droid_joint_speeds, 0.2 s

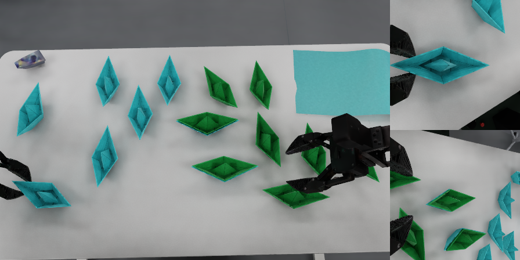R joints -17 -63 27 -109 -19 21 62, 398 -200 117, 6 67 -74, 100 -8 1, 64. L joints -40 65 -52 -61 1 -35 -78, 373 422 35, -14 -38 -92, -93 36 0, 25. Camera 152 1 857, 42 1 -91, 1 -100 0

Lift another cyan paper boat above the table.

[0.91, -0.69, -0.49, -0.08, -0.46, -0.61, -0.35, 0.38, 0.00, 0.00, 0.00, 0.00, 0.00, -0.01, 0.00, 0.79]
